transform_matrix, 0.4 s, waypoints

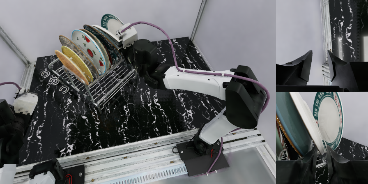R 409 -49 288, 96 28 -2, 28 -93 23, 19. L 186 412 200, 72 43 -54, -7 -74 -67, 36. Camera -120 2 716, 56 -11 -82, -20 -98 0
right matrix: -0.043 0.278 0.960 0.409 0.229 -0.932 0.280 -0.049 0.972 0.232 -0.023 0.288; gripper: 0.019
left matrix: 0.688 -0.066 0.723 0.186 -0.523 -0.736 0.430 0.412 0.503 -0.674 -0.541 0.200; gripper: 0.036

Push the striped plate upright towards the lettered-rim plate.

right matrix: 0.048 0.294 0.955 0.414 0.110 -0.952 0.287 -0.062 0.993 0.091 -0.078 0.298; gripper: 0.018
